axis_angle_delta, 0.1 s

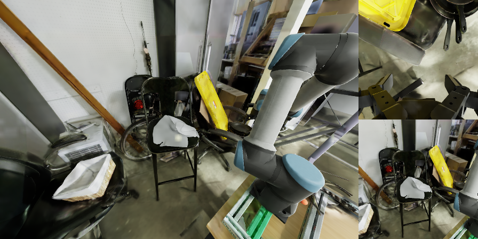R 329 -479 828, 6 -6 -100, -61 -79 1, 85. Camera 82 478 1396, 65 -50 -57, -60 -80 2

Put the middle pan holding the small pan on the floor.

position: -0.2 -6.6 -4.2; rotation: 0.40 -0.67 0.62 0.8
